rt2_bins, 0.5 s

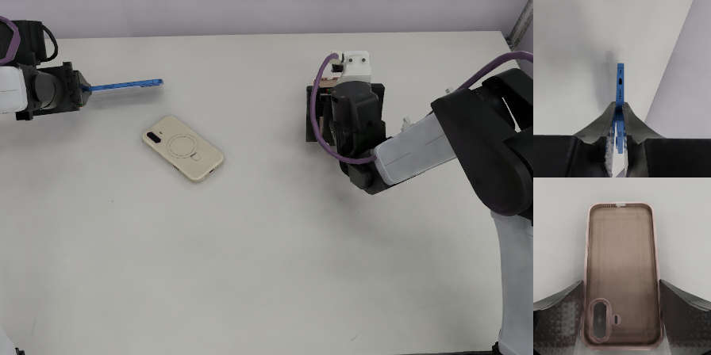R 502 -148 37, 94 -2 -35, -1 -100 3, 75. L 556 312 63, 69 10 -72, 71 9 70, 8. Camera -108 24 707, 58 -5 -81, -5 -100 2

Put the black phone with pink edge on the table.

0 128 128 128 128 128 128 76 129 128 127 127 128 127 255
